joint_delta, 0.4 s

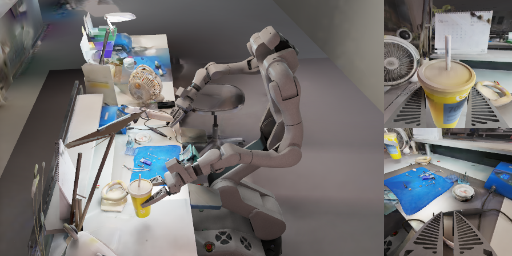R joints -102 -41 14 -129 26 -39 30, 459 -199 64, 62 51 -59, 63 -78 -1, 21. L joints 87 15 -17 -121 -21 38 4, 605 422 133, 92 16 -35, 17 -99 -1, 99. Camera 516 1569 1246, -8 -82 -56, -99 10 0

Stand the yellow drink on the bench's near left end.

R584468419540487518530499 L547514435498475472448494
